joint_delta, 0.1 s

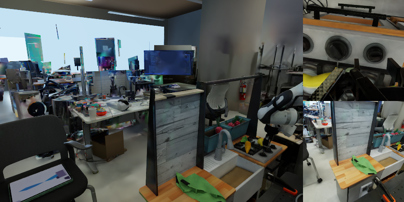R joints -48 73 4 -62 -3 145 -55, 544 -560 79, 12 -10 -99, -17 98 -12, 47. Camera 115 603 636, 81 -53 -25, -54 -84 0

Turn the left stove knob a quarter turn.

R510533504548481467454499
